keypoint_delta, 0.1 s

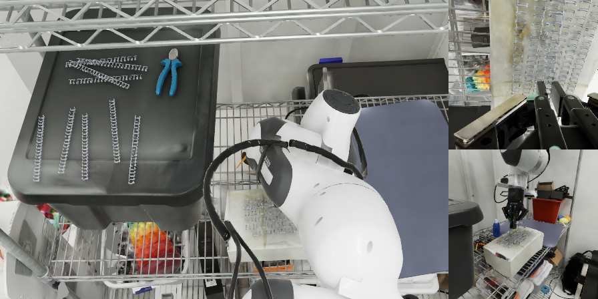R 72 987 488, -27 96 -8, 11 -5 -99, 12. Camera 1150, -5 84 54, 100 6 0

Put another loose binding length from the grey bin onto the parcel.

R504523518497498494497501517
